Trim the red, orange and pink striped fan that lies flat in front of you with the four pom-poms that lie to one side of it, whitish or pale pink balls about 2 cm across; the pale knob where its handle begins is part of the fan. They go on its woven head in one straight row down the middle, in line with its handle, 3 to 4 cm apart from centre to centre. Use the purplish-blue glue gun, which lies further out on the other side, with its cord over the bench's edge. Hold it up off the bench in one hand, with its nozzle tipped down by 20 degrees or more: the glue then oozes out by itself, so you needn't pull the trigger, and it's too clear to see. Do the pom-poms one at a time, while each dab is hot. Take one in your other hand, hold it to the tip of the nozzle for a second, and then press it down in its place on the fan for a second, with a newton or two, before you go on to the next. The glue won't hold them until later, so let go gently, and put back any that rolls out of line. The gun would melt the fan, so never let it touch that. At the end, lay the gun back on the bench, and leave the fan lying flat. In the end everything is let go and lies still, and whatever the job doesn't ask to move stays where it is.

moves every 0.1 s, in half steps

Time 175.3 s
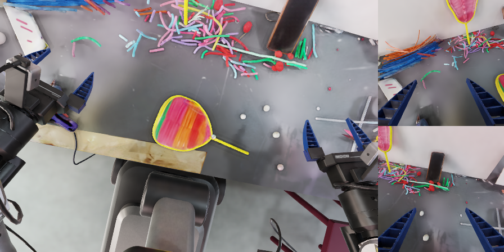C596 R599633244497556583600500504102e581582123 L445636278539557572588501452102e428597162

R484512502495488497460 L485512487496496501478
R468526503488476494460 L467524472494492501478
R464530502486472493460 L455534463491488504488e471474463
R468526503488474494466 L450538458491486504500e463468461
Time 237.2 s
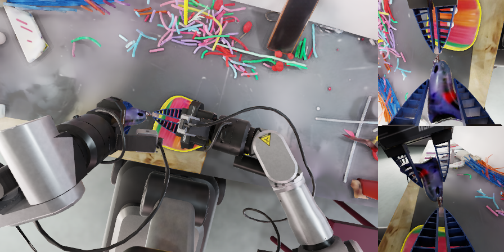C596 R491652248411538524526500597010e577596175 L474646247521596520485524404051e399579208

hold
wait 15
R517506494499500496500 L480502502503486495490
R535512490498502492500 L461506507504474489490
R534522488493504479500 L444510506501468487490
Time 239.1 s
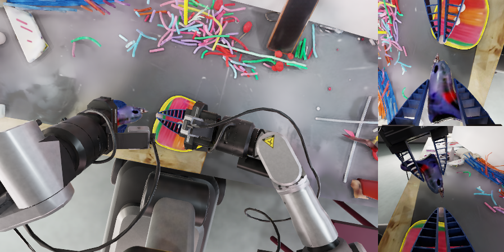C596 R495654247413543524527501596010e579595174 L470647248524594525499526403051e395577202

R523524491489506470500 L441508509503466487490e454456449
R508518492493502469500 L440506507503468487490e458456448
R508522492493502469500 L442508505501470485490
R508522492491504467500 L442508507503466485490
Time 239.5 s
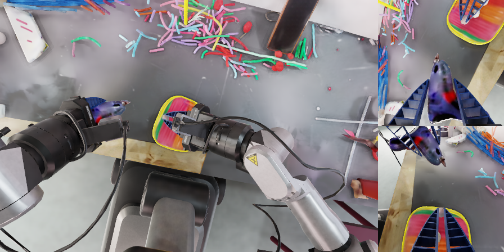C596 R498660246428565524532501595010e583593176 L459648250528590533525527407051e388569191

R508522492491504467500 L438510508501466487490
R505520493491504469500 L440510505501468487490
R505522493489504470500 L440508507503466487490
R501526496492502473500 L440508507503466485490
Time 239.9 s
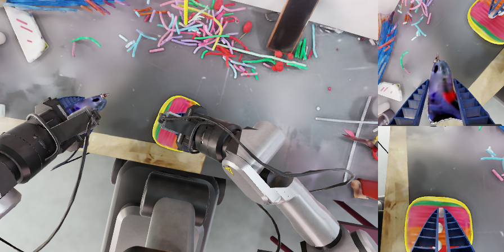C596 R500665245446581521536500593010e579593181 L448649252528586542549525417051e385565180

R500530498493502477500 L442508507503466485490
R499528496495502485500 L440510507501466487490
R500522498496500493500 L442508507501466485490
R503522497 L443506509503466485490
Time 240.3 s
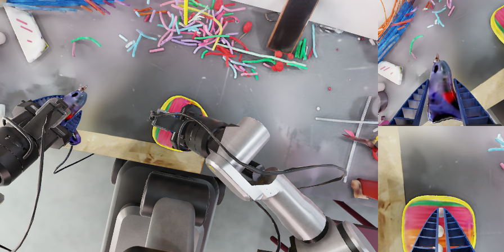C596 R500670245453586519537500593010e575594184 L436650255526582550571519432051e386563170

R504522499 L442508507503468485490
R502514498 L444512506503468485490
R502506498 L444514508503466485490e522516462
R503504497 L450520507503466485490e527526465
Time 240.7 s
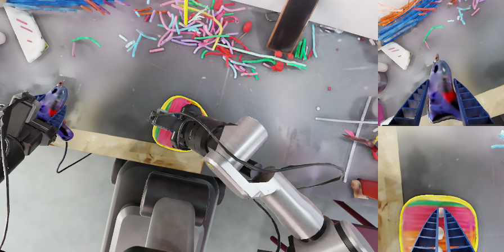C596 R500672245454587519537500593010e574594184 L425653256523578558586511451051e390565163

R503504497e510494508 L451524509503466485490
R503504497e512494508 L457532508503466485490
R506504501 L462534506503468487490
R504502499 L480522504502480491490
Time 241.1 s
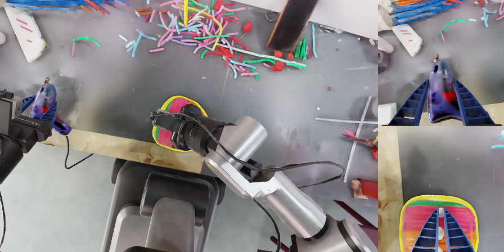C596 R500672245453587518537500593010e575594185 L417659257516576564596503472051e395571158

R504502499 L489520505501492496490
R504502499 L493522506502496498490
L496526501500496498490
L498520502
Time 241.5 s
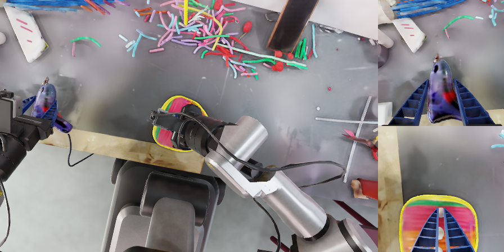C596 R500672245454587518537500593010e575594185 L416664258515575564597501476051e397573159

L498514502502498498490
L498512502
L498512500
Re510494508 L500510502500498500490
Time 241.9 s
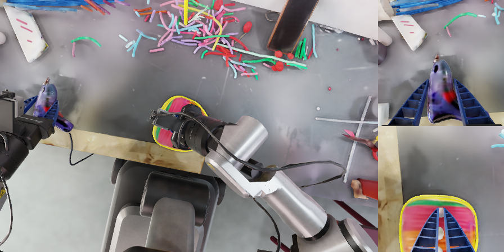C596 R500672245454587518537500593010e575593185 L415666258515575565597501477051e397575160

Re510494508 L500510502e510512500
L498510502500498498490
L497506503
hold
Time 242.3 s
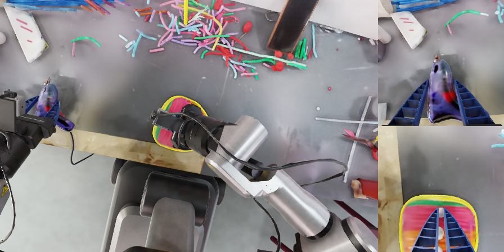C596 R500672245454587518537500593010e576593186 L415668258515575565597500478051e398576160

hold
hold
hold
R500500498
R500498498
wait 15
L500510500
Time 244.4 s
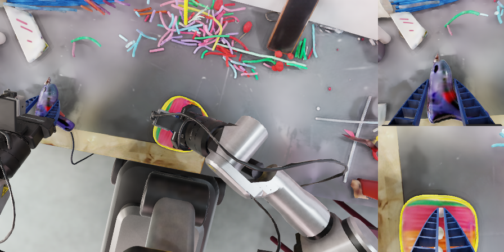C596 R500672245454587518537500593010e576593186 L415668258515575565597500478051e398576161

L500522500
R500494500 L500524498
R500490500 L502520500
R500492502502500500515 L502514500
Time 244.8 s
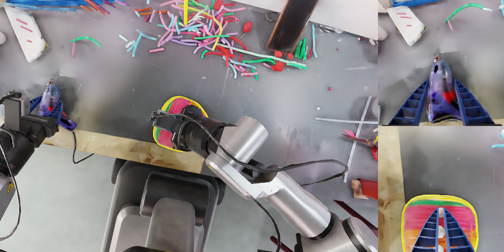C596 R500671244454587518537500593012e577593186 L415672258515575565597500478051e399578162

R501492504502502500515 L502508500
R502470502500502500522 L500504500500500500531
R502448502500500502514 L500502500500500500531
R518430500502500502507 L499478496500500500525
